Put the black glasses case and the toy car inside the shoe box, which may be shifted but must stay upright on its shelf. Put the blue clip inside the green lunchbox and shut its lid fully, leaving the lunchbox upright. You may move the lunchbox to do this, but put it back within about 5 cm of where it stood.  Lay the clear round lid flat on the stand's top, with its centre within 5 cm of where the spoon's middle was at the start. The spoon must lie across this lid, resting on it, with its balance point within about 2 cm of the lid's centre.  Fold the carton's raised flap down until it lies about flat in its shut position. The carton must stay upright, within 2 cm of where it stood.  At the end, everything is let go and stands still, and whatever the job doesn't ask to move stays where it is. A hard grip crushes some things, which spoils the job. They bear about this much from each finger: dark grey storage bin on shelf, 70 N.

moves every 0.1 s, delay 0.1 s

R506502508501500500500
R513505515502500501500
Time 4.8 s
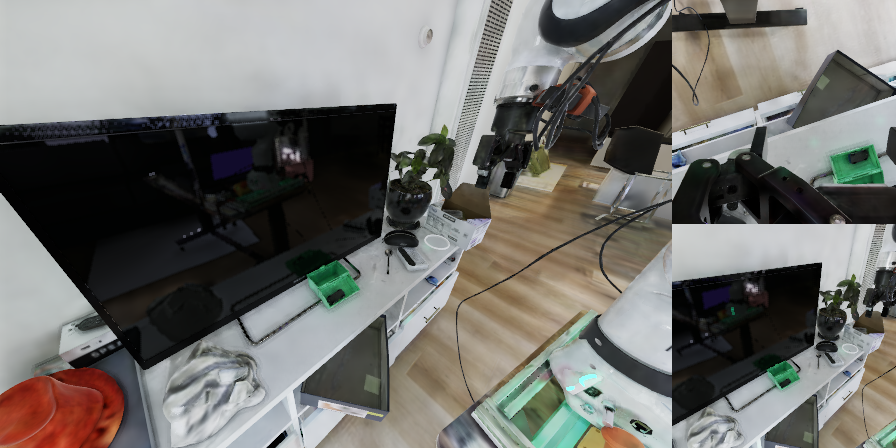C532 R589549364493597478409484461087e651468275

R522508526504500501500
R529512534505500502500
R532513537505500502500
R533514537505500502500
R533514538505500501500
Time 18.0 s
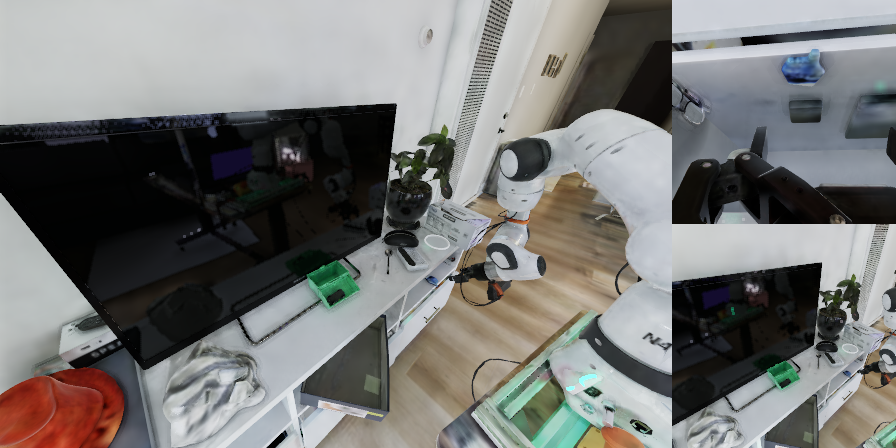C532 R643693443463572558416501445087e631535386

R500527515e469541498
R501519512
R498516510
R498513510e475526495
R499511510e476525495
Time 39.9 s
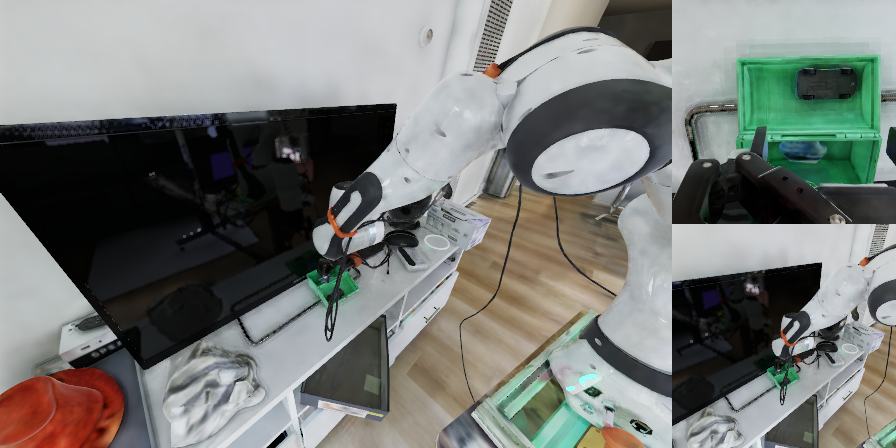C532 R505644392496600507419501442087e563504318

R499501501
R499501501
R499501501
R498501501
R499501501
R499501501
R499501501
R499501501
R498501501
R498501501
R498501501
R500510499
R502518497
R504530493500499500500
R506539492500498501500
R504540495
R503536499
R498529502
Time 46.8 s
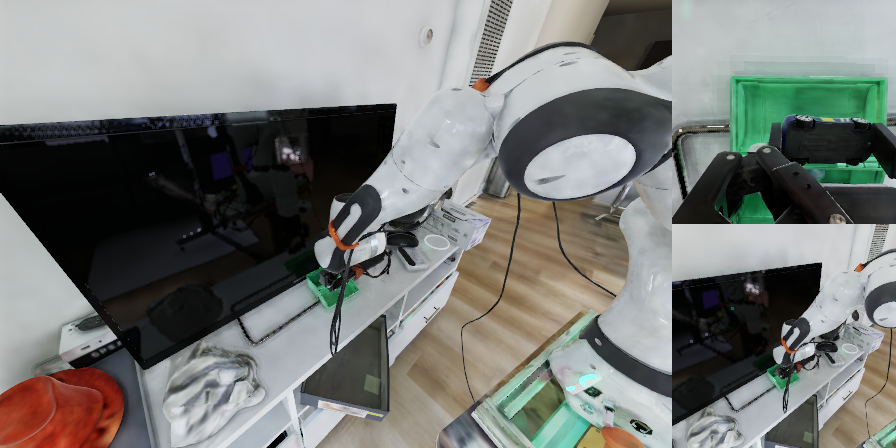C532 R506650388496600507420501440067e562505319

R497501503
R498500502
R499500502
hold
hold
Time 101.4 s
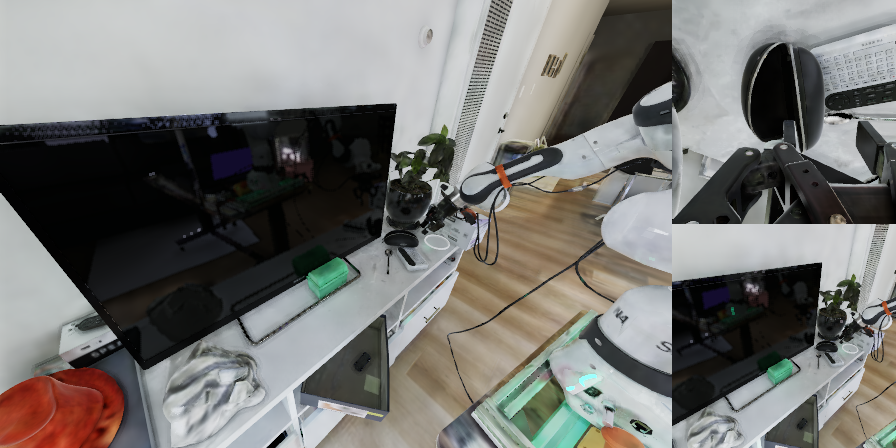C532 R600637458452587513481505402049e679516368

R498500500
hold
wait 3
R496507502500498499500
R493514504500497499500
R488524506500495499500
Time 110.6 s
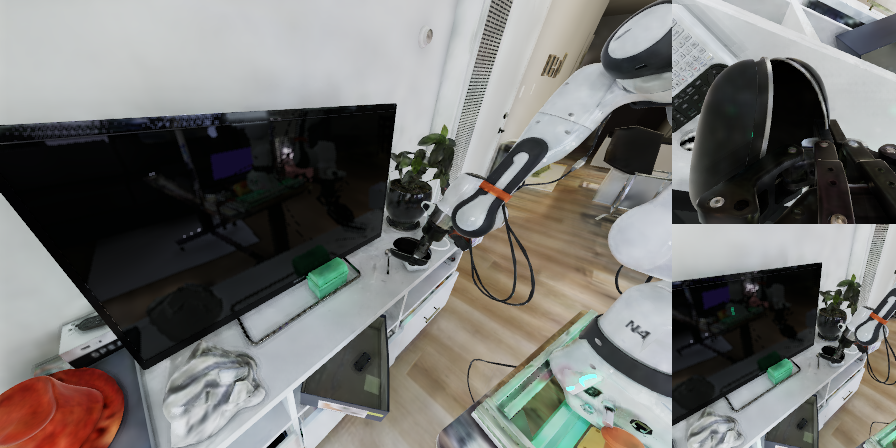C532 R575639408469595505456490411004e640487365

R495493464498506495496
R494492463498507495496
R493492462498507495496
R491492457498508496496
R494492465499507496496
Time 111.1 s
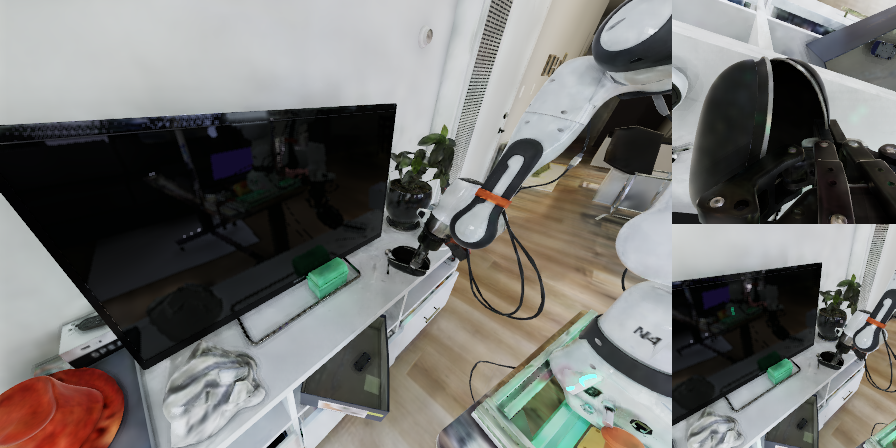C532 R568640395473596502451488414004e629484361

R493492463499507496496
R493492462498508496496
R490492457497508496496
R494492466498507497496
R493492465498507497496
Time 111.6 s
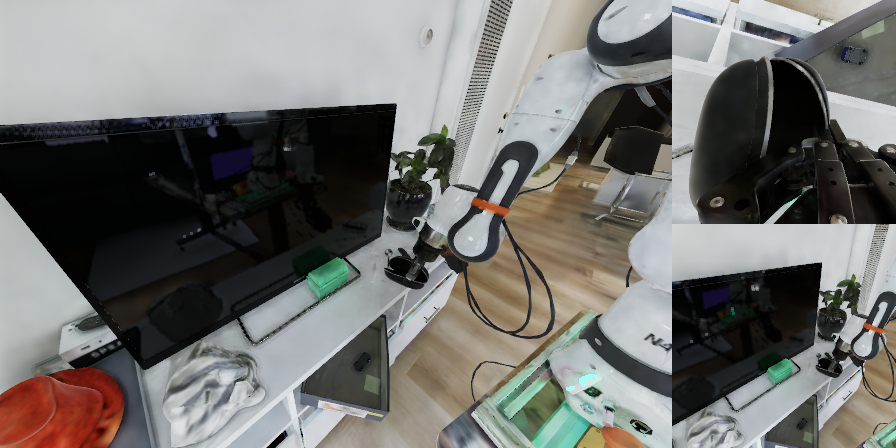C532 R561640381475597500447486417004e618481357

R493493464498508496496
R490494458498508496496
R493493466499507497496
R492492465499507497496
R492492464498508497496
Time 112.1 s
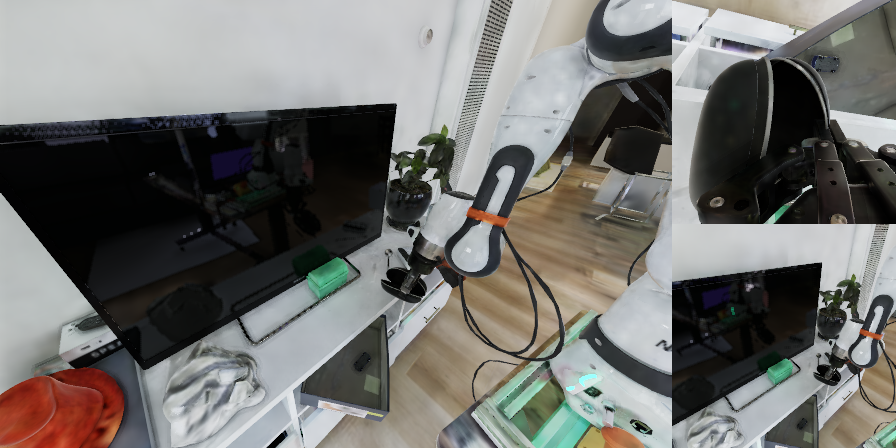C532 R555641368478597498442485420004e609480352

R490493460497508496496
R494493468498507497496
R493493466498507497496
R492493464498507497496
R490494460498508497496
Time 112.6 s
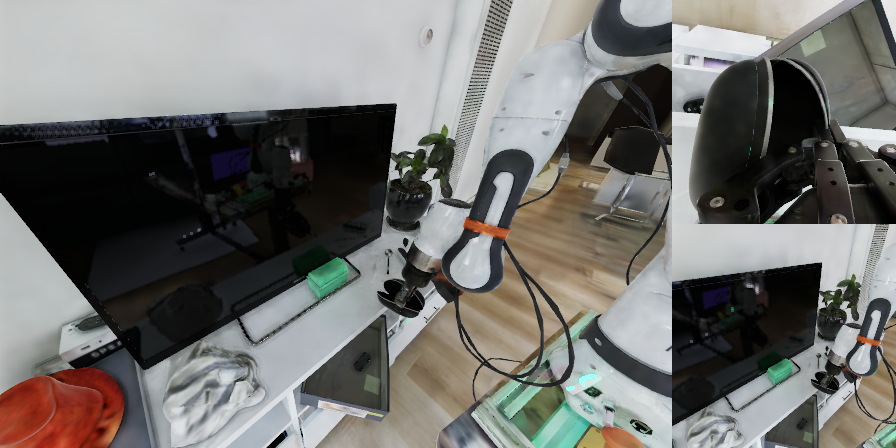C532 R549641355480598495438483424004e602480346

R493494468498507497496
R492496467498507497496
R491498466498507497496
R488500462498508497496
R492500470498506497496
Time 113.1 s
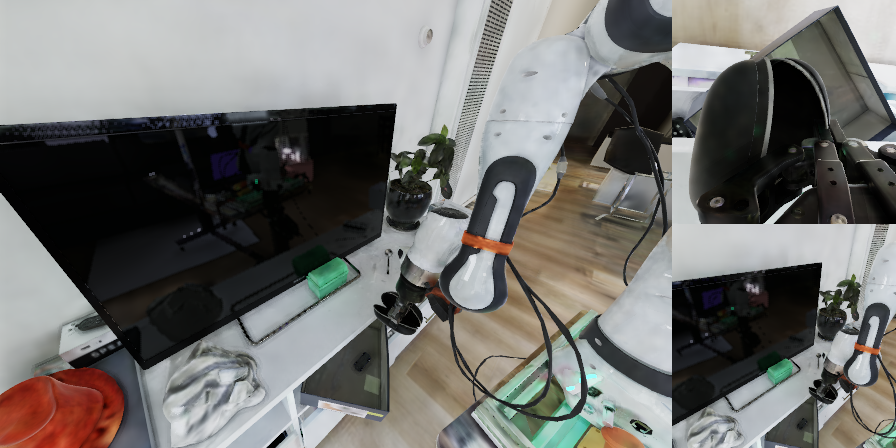C532 R543642342482598493433482428004e595480340

R489507471499505498496
R486515473499505498496
R482523470499506498496
R485520476499505499496
R485528480499504499496
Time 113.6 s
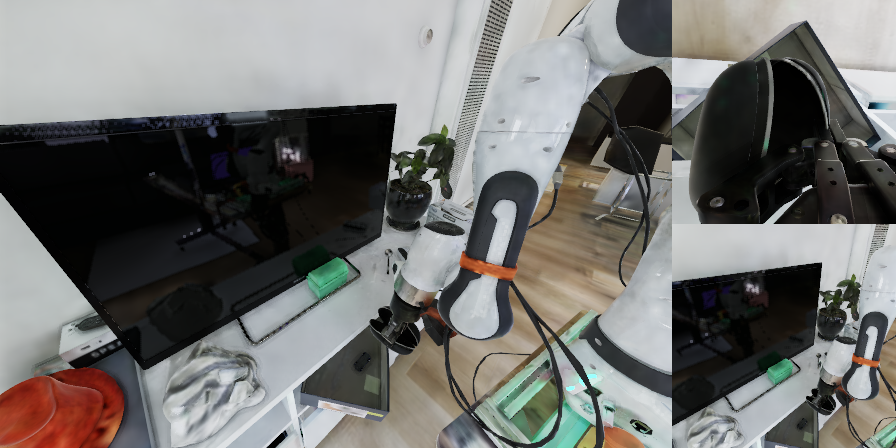C532 R537645330483598492431483429004e586483334

R486535485499504499496
R488535490499504499496
R488541491499504499496
R488546493499504499496
R491537496499504499496
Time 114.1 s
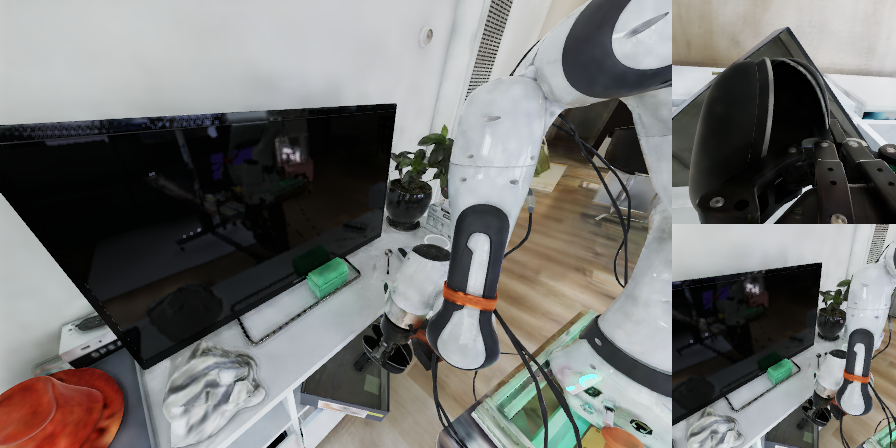C532 R533657326483598492431482430004e576493335

R492540497500503499496
R492543499500503499496
R493534499500503499496
R491537501
R489540503
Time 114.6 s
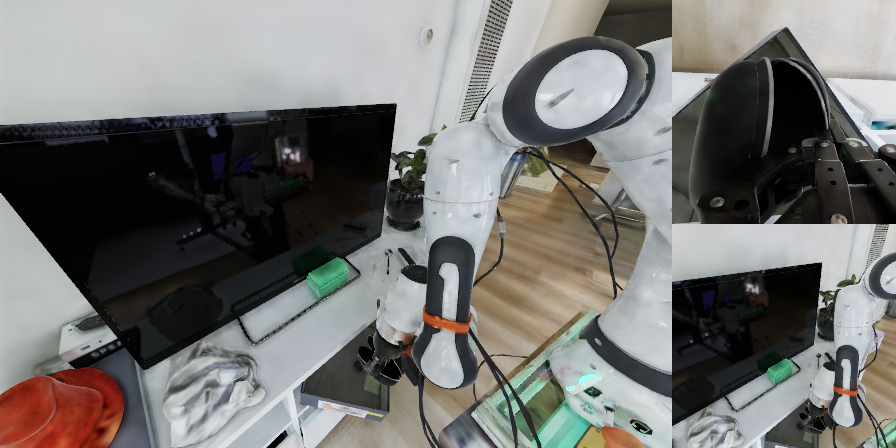C532 R530670325484598491430482431004e568506337

R485541507
R482542510502502501496
R480541512
R478540513503500502496
R477539514503500502496
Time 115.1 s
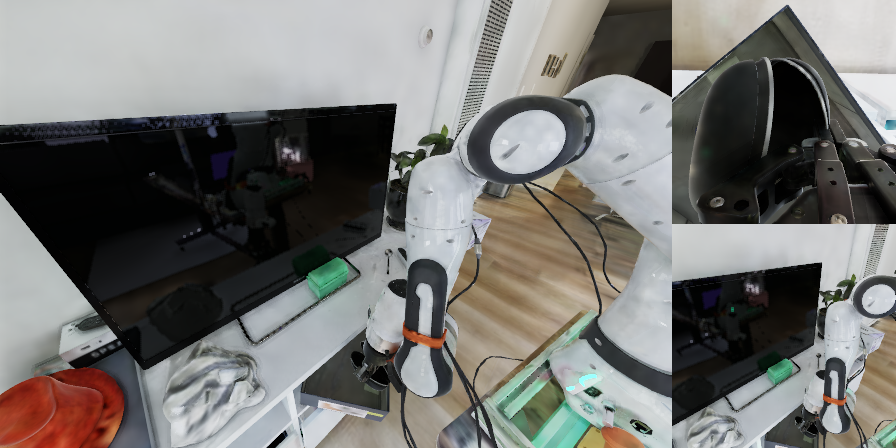C532 R524683329483598493428483432004e563519338

R477539514503500502496
R477538513503500503496
R478536512504500503496
R485527508503499503496
R486524506504499503496
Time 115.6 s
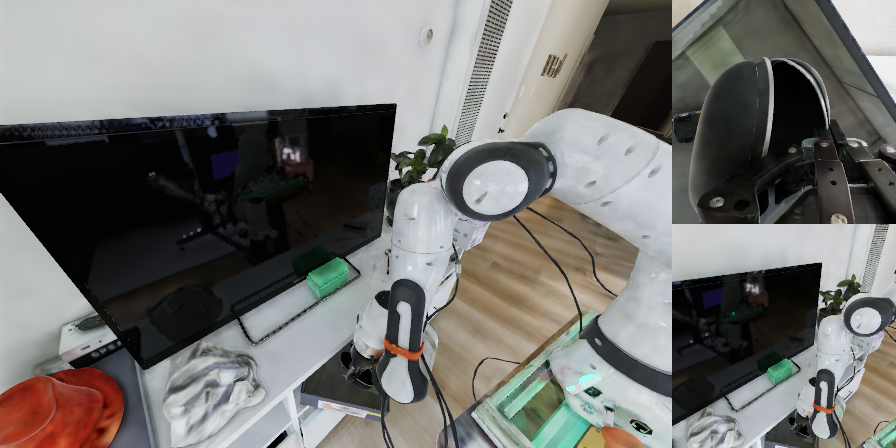C532 R516694333480598497428483433004e560531337

R487521505504500503496
R488519505504500503496
R490516504503500502496
R492514504502501502496
R493512504502501502496
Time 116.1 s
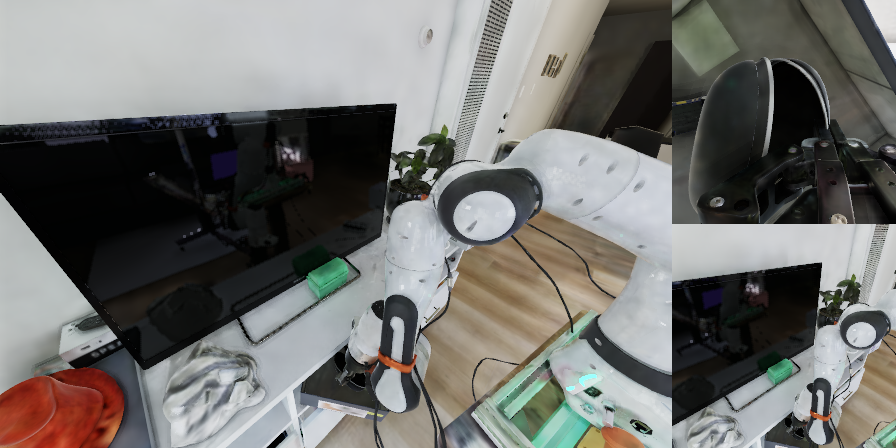C532 R512700335476597500429483431004e558539335

R494511504502501502496
R495511503
R495511503502501501496
R495510502
R497508502
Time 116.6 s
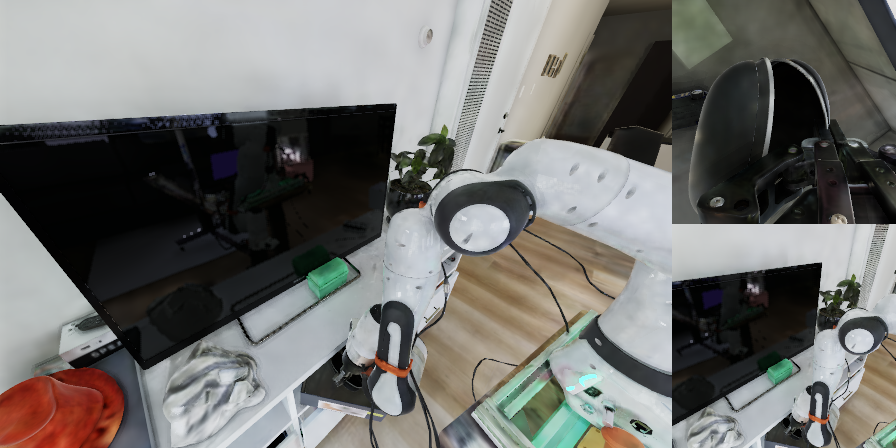C532 R509703336474597501430482431004e558543334

R499506501
R501504501
R502503501
R502502500
R502502500
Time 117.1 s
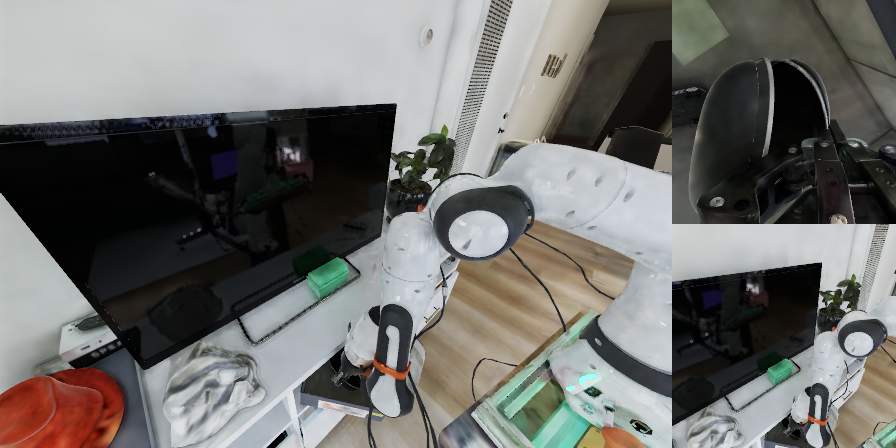C532 R509704336474596502430482431004e558544333

R502502500
R502501500
hold
hold
hold
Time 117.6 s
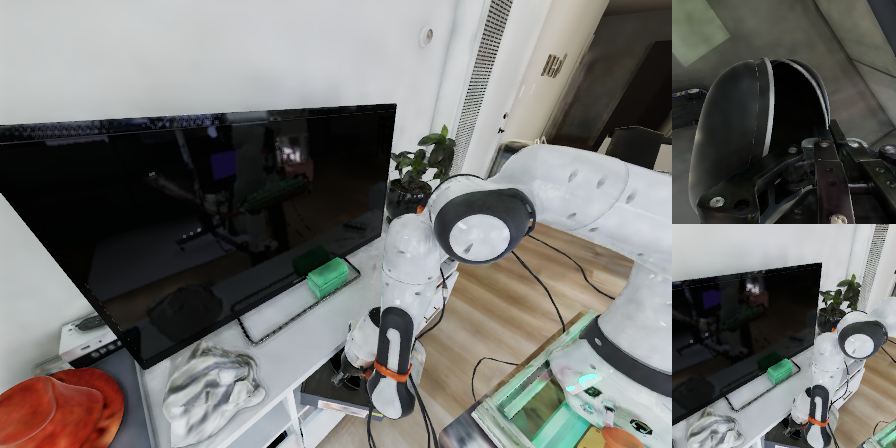C532 R509704336474597503429483432004e557544333

hold
R501500499500500500522
R501500499500500500522
R501500499500500500520
R500500499501500500511
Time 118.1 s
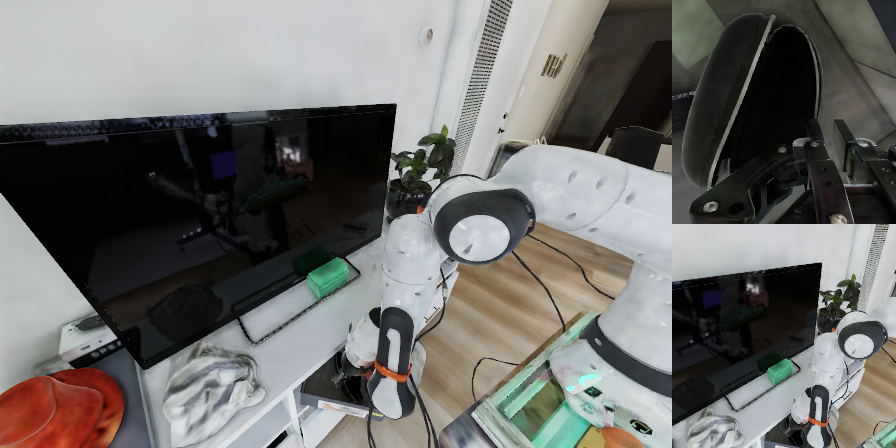C532 R509704336474597503429483432025e557544332

R499499500
hold
hold
hold
hold
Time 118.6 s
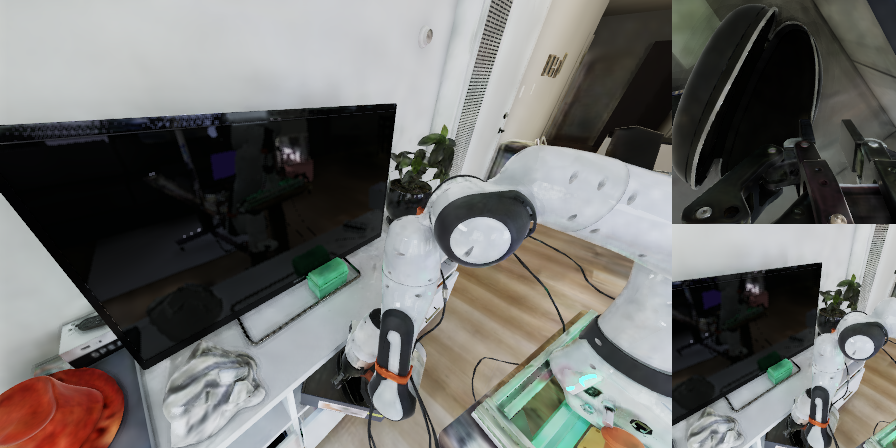C532 R509704336474597503429483432026e557544332

hold
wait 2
R502490500
R504481499
R509466498500500499500
R515453497499500496500
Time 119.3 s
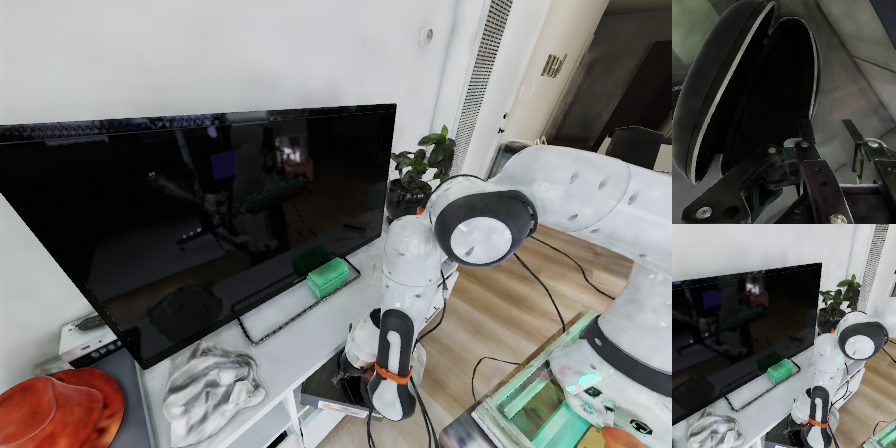C532 R509702337473596505429483432026e557541331

R521436495499501493500
R526424494500502490500
R528416493500502487500
R525434492499501489500
R524432491499501489500
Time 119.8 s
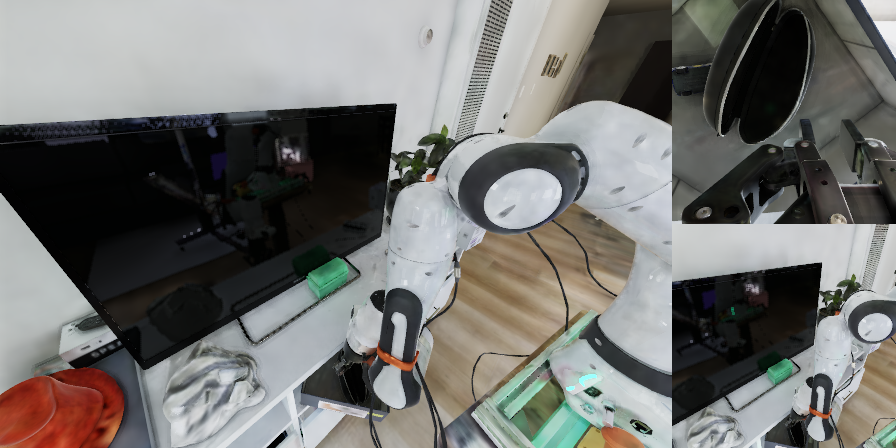C532 R511681338480598507426490434026e558521324

R526432497499503487500
R527428504499504485500
R527437515498507488500
R528449522497510492500
R533465530496511495500
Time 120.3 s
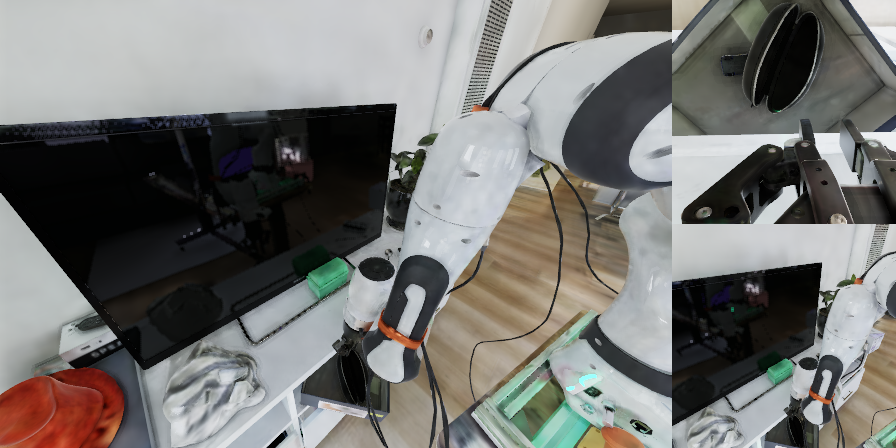C532 R516658343493599509420500440026e565500314

R536480537496511496500
R535488539496510497500
R532492539496510498500
R524494525496506498500
R522494524496505498500
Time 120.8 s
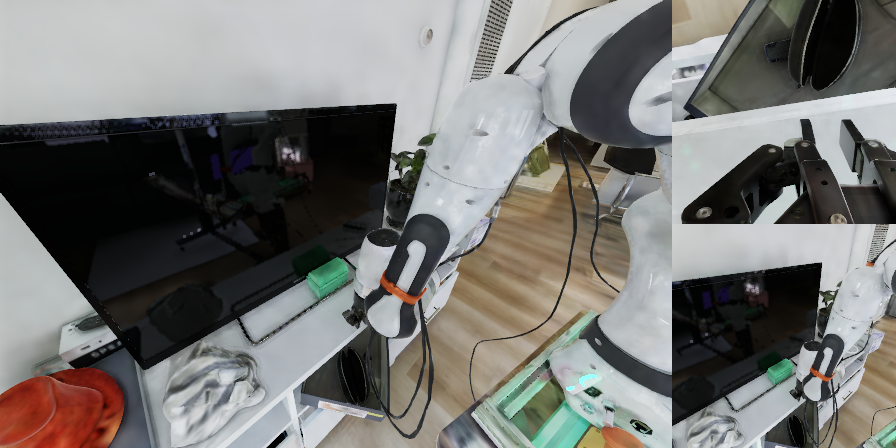C532 R525655358495599510412501452026e569494319

R521493526495506498500
R523493532495507499500
R518493524495505499500
R518493527495505499500
R517493529495505499500
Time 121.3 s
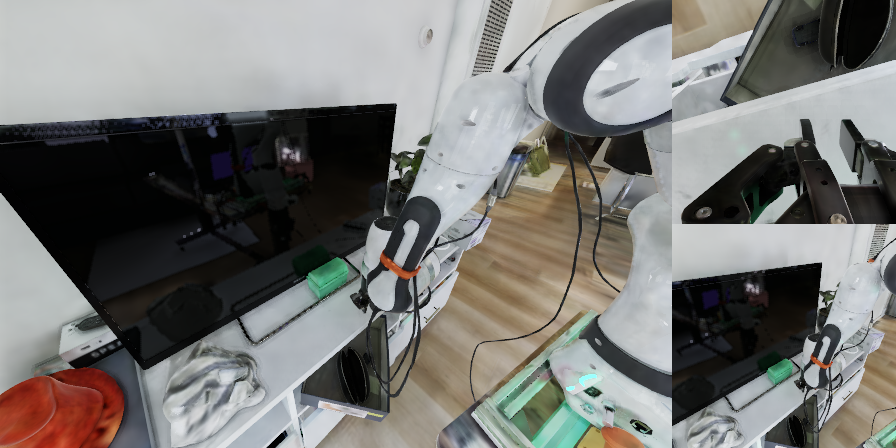C532 R531655370497600509407501463026e572494326

R518494534495507499500
R514494526496504500500
R515495528496504500500
R516495530495505500500
R518495535495506500500
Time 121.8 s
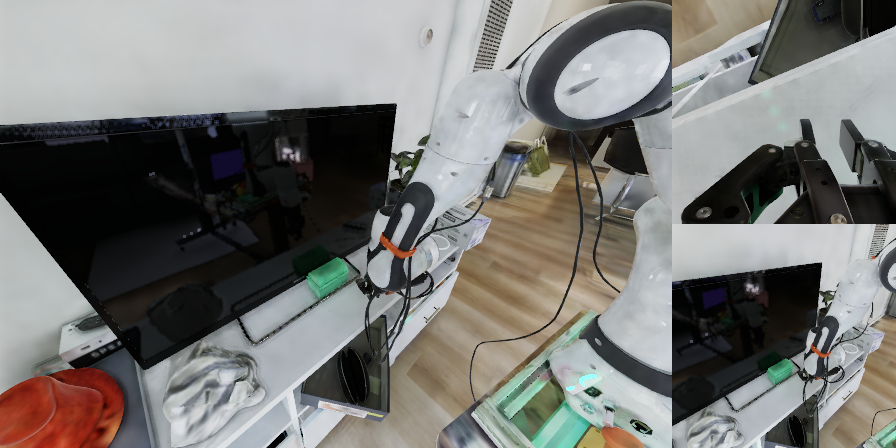C532 R537654382498600508404501473026e574494332

R513496527495504500500
R514496529496504500500
R515497531496505500500
R517497536495506499500
R513499527495504499500
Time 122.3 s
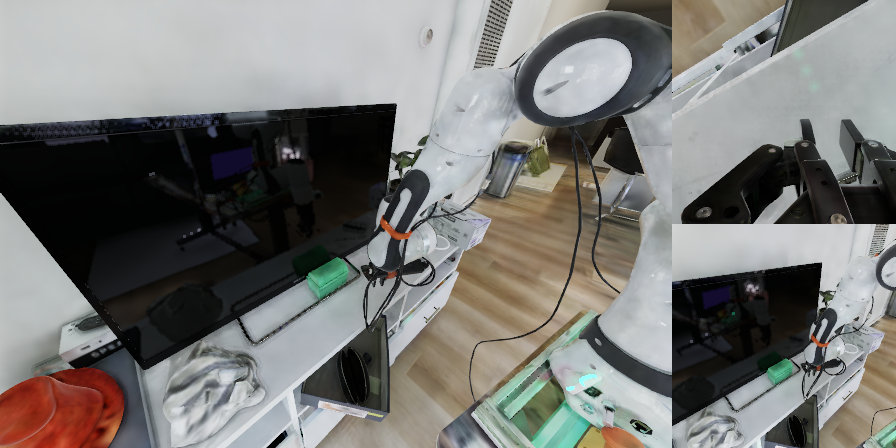C532 R544652396499600507401500485026e578494339

R514500531496504500500
R515502533496505500500
R518503538496506500500
R515504529496504499500
R515505532496504500500
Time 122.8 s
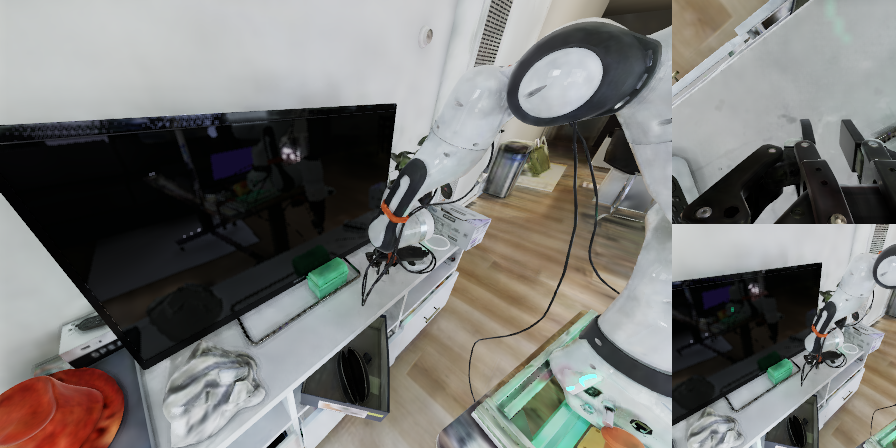C532 R549650408500600506400500494026e580495343

R515505534496505500500
R517505539496506500500
R514505530496504499500
R515505532496505499500
R515505534497506500500
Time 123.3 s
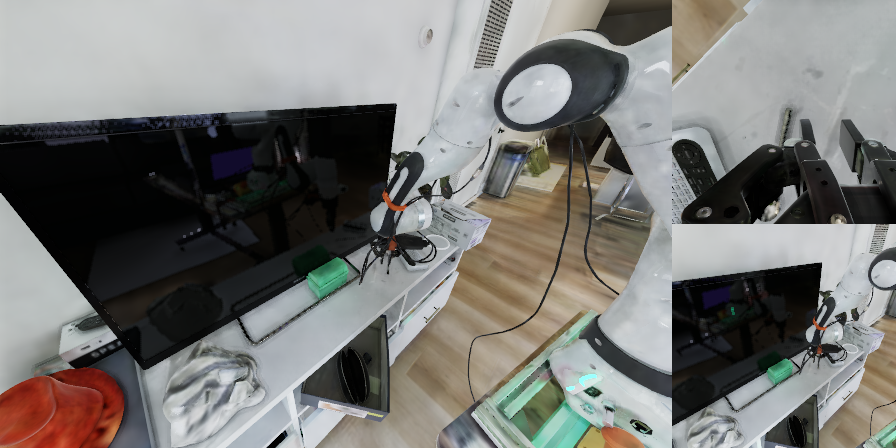C532 R554650420500600504400500503026e582497349

R517505540497507500500
R514506530497505500500
R515507530496506500500
R513507528496506500500
R512506527496506500500
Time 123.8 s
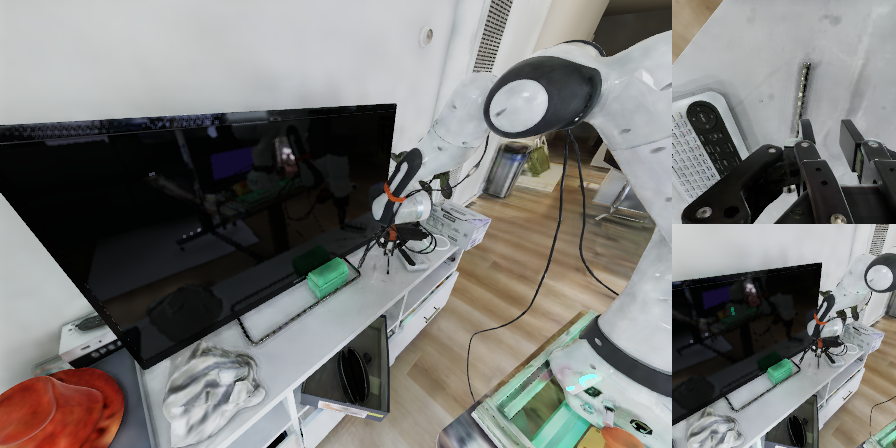C532 R559649432500600504401500511026e584500353

R512506525496505500500
R511506521497505500500
R508507514497503500500
R507507511497503500500
R506507509496502500500
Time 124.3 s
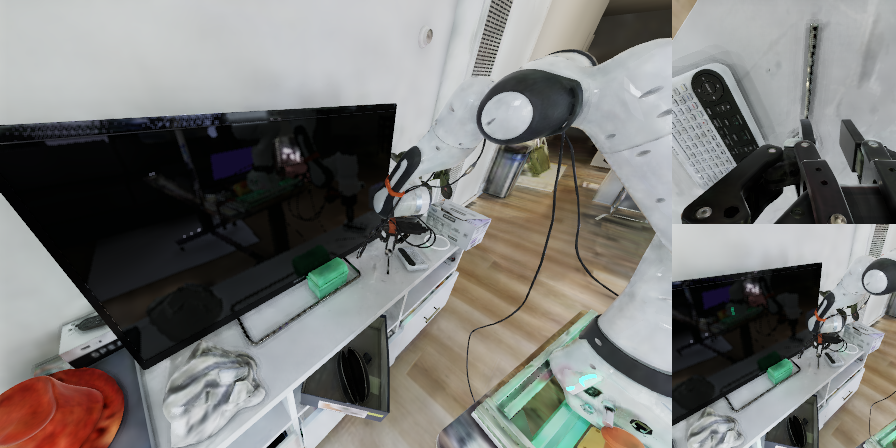C532 R562649439500600504401500517026e585503357

R507507509496502500500
R508506510497502500500
R508506511497502500500
R508506510497502499500
R507506508497502500500
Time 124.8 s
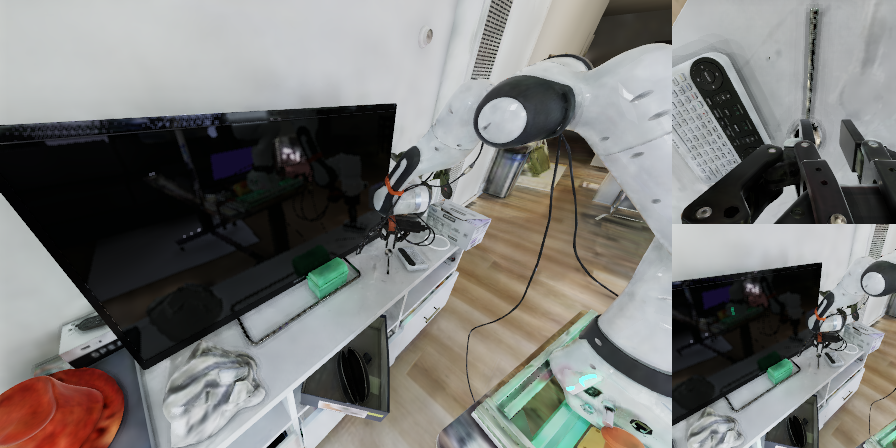C532 R563649443501600503402500520026e585504358

R506506505497501500500
R506506502497500500500
R505506501497500500500
R505506500497500500500
R505506500497500500500
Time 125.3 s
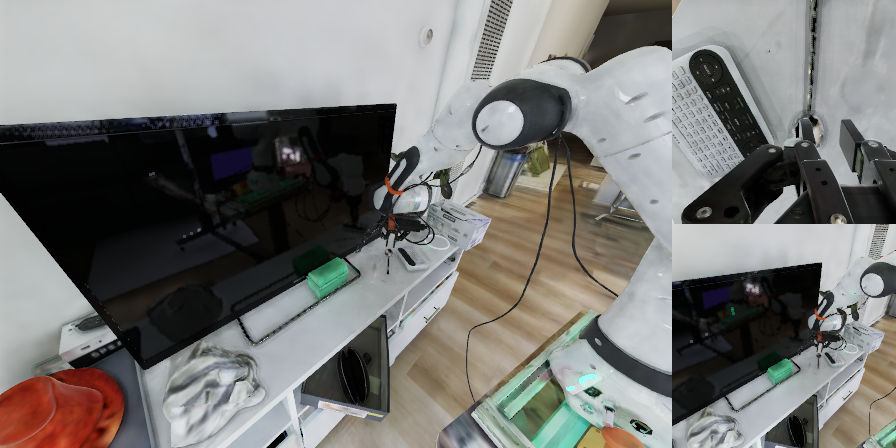C532 R564649444501600503402500521026e585505359

R505505501
R503504501
R500502500
hold
R498500499
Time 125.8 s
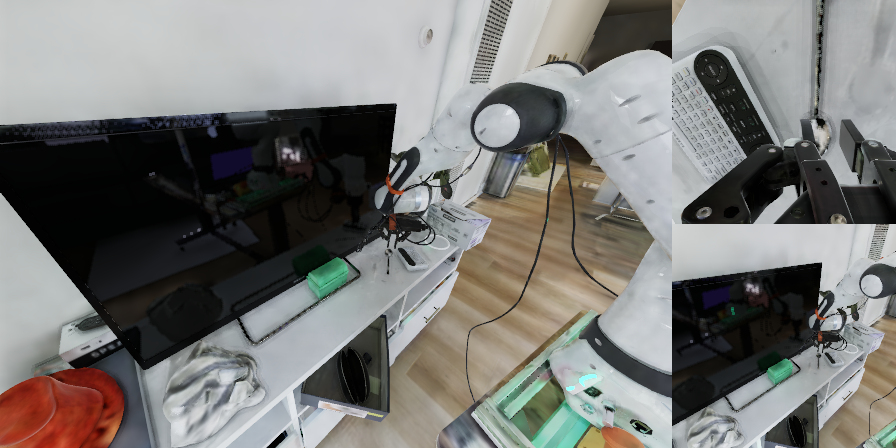C532 R565651444500600501402500522026e586506360

hold
hold
R502499500
R502499500
R502499500
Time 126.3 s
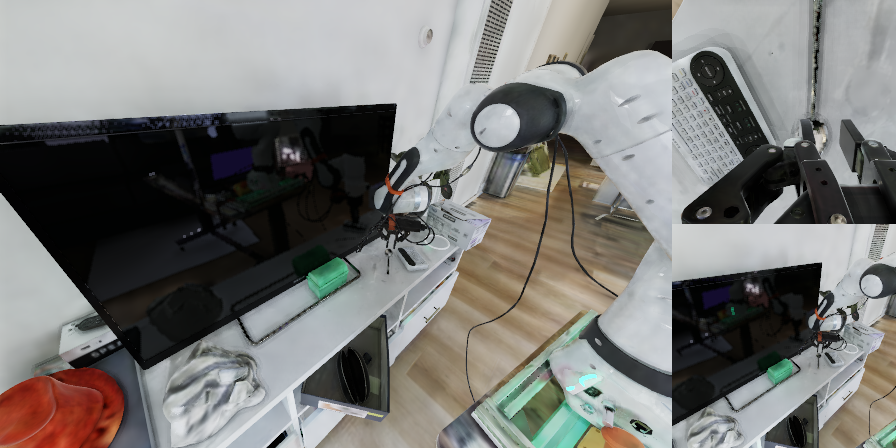C532 R564651444500600501402500521026e586506360

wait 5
R500510500
R500520500500501500500
R499530501
R498537504500502500500
R497536507
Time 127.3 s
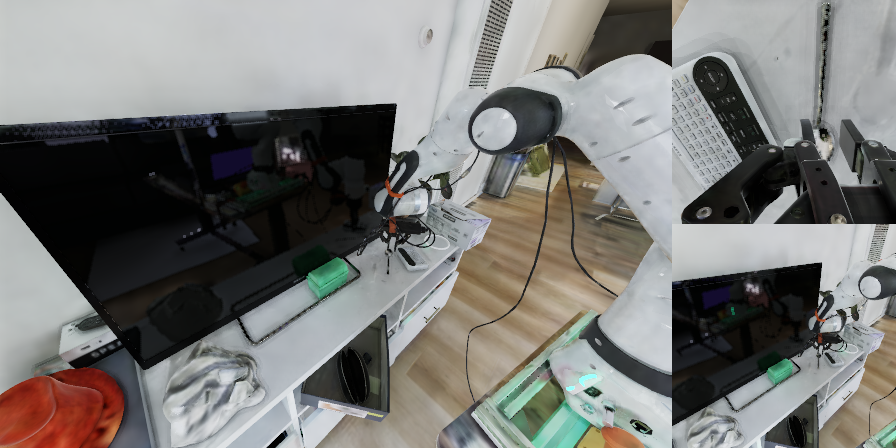C532 R565656443501600499402502520026e586509362

R495532508
R494528509502502501500
R494525508503502502500
R494517508503502502500
R494512507503503502500
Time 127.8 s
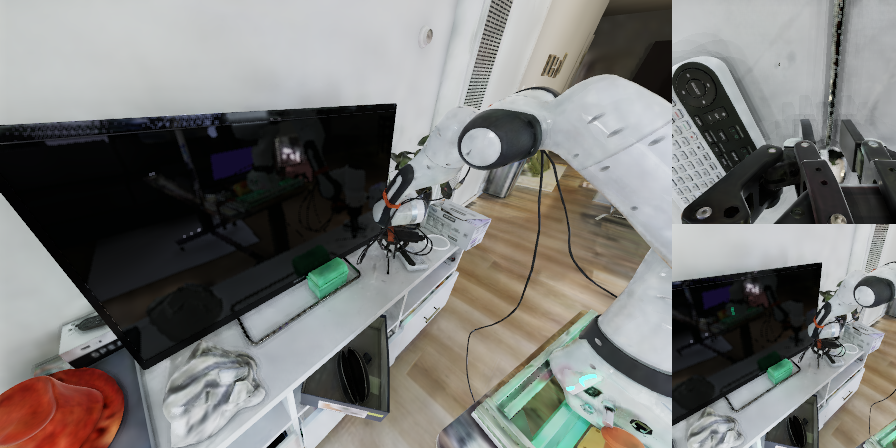C532 R566665443502600498402503520026e585516365

R494507506502503502500
R494504505502503502500
R494503505502503502500
R495504504502503502500
R496504503502502501474
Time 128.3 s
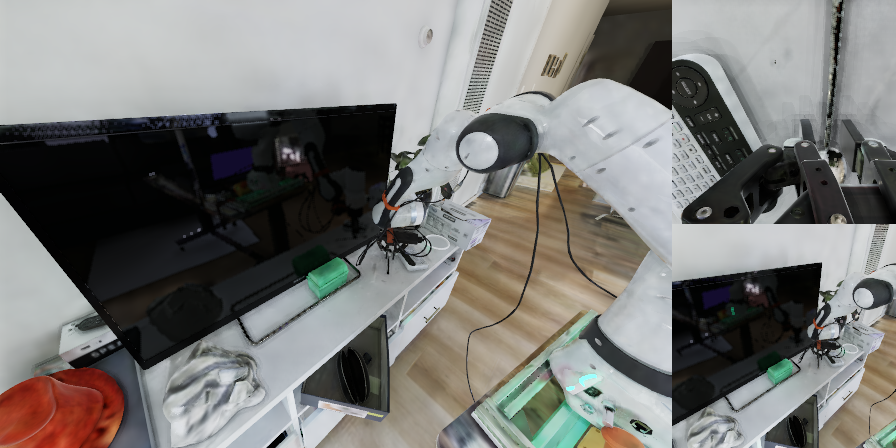C532 R565666444501600500402501521024e585518365

R498504502501501501474
R499503501501501500477
R499501501500501500487
hold
hold
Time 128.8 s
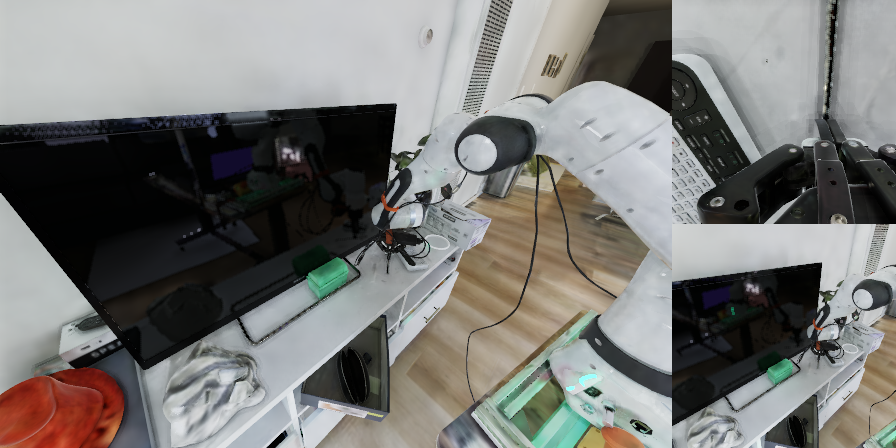C532 R564667445501600500402501522004e585519365

hold
hold
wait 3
R501492499
R501484499
R501470499
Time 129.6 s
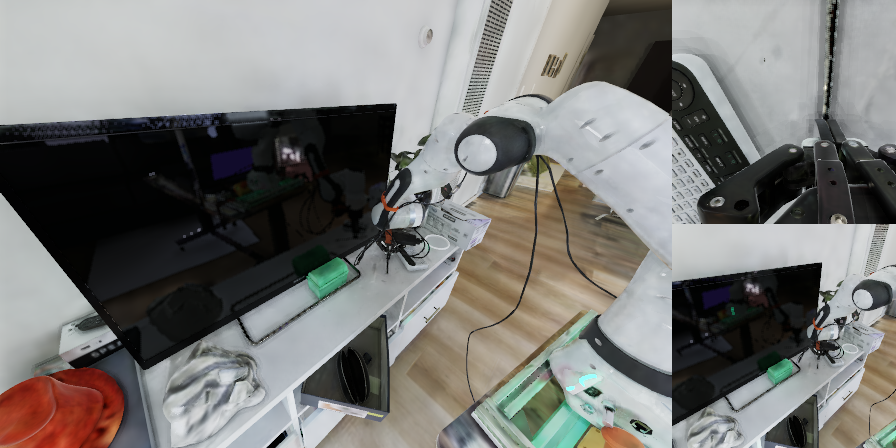C532 R564667445500600501403500522004e585518365

R501456498
R502452495
R503452491
R505465486
R507477484
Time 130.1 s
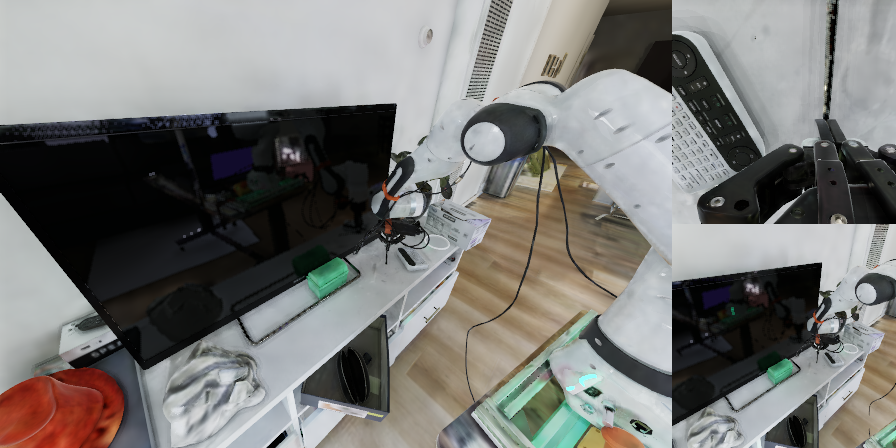C532 R562655449499600502403498523004e586513364

R508487484498499497496
R509491485499499497496
R508492487499499497496
R506491489
R503492493
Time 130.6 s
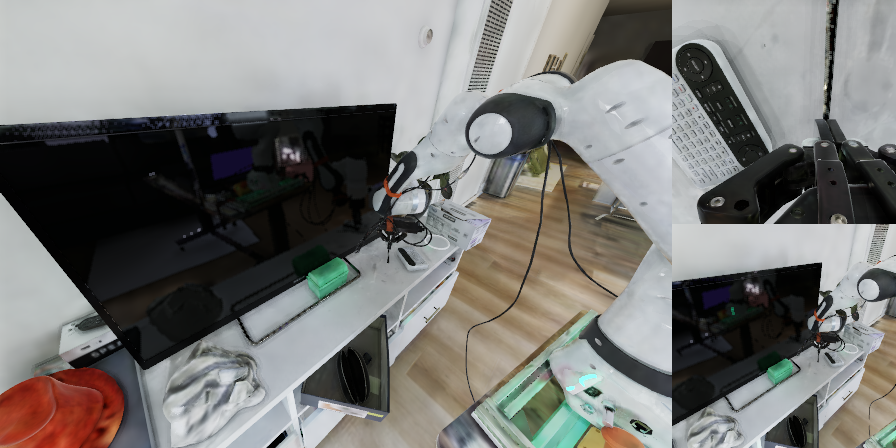C532 R564653445501600501403501522004e586509362

R502494496
R501497499
hold
R500502501
R499503502
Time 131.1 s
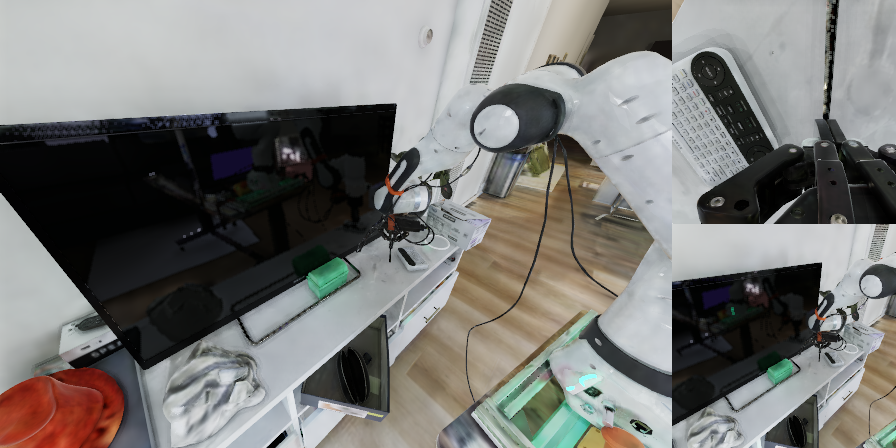C532 R565651444501600500403501522004e586507361

R499503502
R499503502
R499503502
R499502502
R499502502
R499502502
R499502502
R499502502
R499502502
R499502502
R498502503
R498501503
R499501502
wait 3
